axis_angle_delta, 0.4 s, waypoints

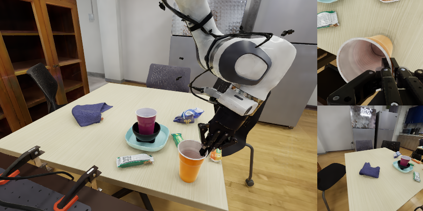R 407 -371 107, -13 34 -93, 33 -87 -36, 9. Camera 1 -341 440, 86 27 -43, 32 -95 4

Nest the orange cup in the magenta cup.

position: -0.7 1.5 0.5; rotation: 0.95 0.32 0.00 5.4; gripper: 0.9
